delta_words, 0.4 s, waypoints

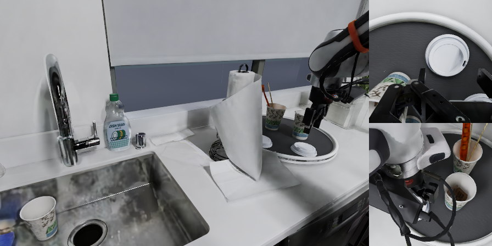R 494 323 690, 3 100 2, -80 4 -60, 72. Camera 437, 1 41 91, 100 -3 0

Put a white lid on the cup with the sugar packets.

R left 5 down 23 near 1 tipnear 1 cw 4 tipleft 1 open 12
